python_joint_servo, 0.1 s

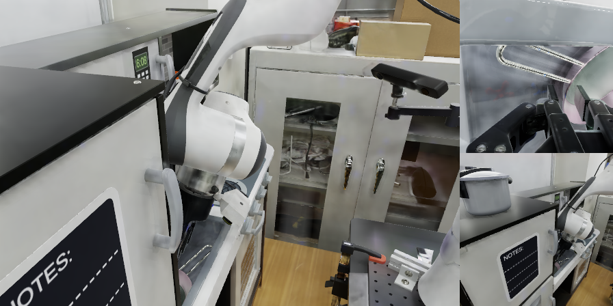R joints -21 27 29 -135 62 169 -66, 525 94 -47, 22 40 -89, -17 91 37, 25. Camera 256 541 464, 28 -84 -46, -95 -31 0
arm.servo_j([-0.370, 0.479, 0.505, -2.361, 1.080, 2.945, -1.146])
arm.gripper.move(0.025)

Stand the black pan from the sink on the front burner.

arm.servo_j([-0.379, 0.486, 0.514, -2.357, 1.105, 2.954, -1.166])
arm.gripper.move(0.023)
